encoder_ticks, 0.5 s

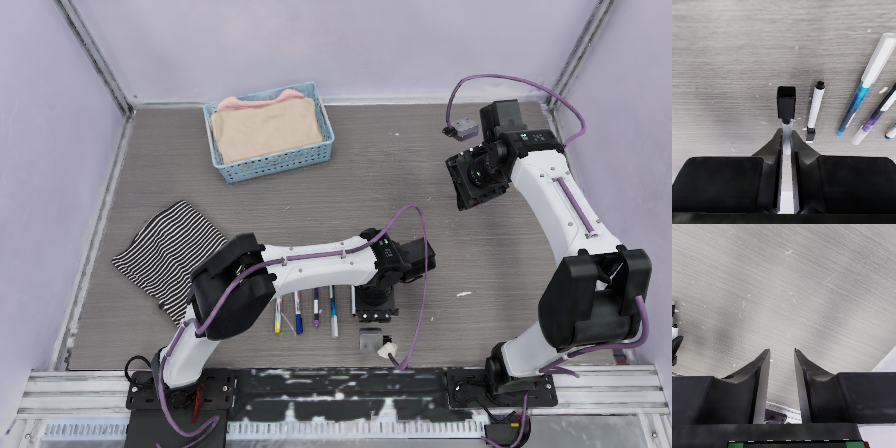R joints 5 89 78 -56 -8 -18, 331 -257 168, 37 18 -91, 43 -90 0, 29. L joints -68 122 92 -60 0 112, 191 -65 43, 1 1 -100, -1 100 1, 8. Camera -159 -9 949, 49 1 -87, 0 -100 -2
2109,3064,2934,1411,1957,1845,29,1280,3436,3097,1363,2048,3326,8

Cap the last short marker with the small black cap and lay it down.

2109,3064,2934,1411,1957,1845,30,1279,3456,3072,1406,2049,3324,0
